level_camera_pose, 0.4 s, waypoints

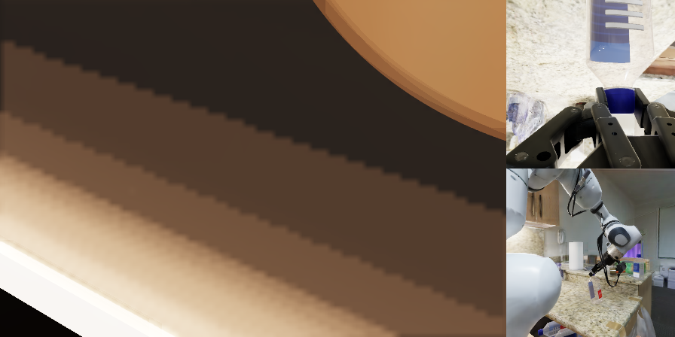R -107 546 902, -27 68 -68, 93 0 -37, 30. Camera 741, 0 63 78, 100 0 0
R473637475473568432593500463030

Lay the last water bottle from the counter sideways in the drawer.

R502635451485594470589500454000
